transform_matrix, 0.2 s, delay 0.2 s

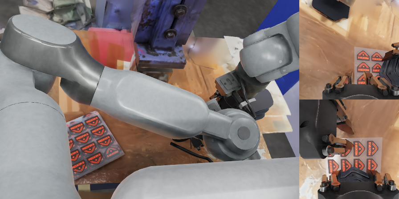R 362 -239 29, 5 -15 -99, 94 34 0, 61. L 332 -173 26, 48 -22 -85, 31 -87 39, 28. Camera -6 192 714, 52 -29 -81, -16 -96 24
right matrix: -0.340 0.939 0.051 0.362 0.927 0.344 -0.149 -0.239 -0.157 -0.003 -0.988 0.029; gripper: 0.061
left matrix: 0.823 0.310 0.476 0.332 0.452 -0.865 -0.218 -0.173 0.344 0.394 -0.852 0.026; gripper: 0.028

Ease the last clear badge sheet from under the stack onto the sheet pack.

right matrix: -0.340 0.939 0.052 0.362 0.927 0.344 -0.149 -0.239 -0.158 -0.003 -0.987 0.029; gripper: 0.060
left matrix: 0.820 0.314 0.478 0.333 0.456 -0.863 -0.216 -0.172 0.344 0.395 -0.851 0.018; gripper: 0.029
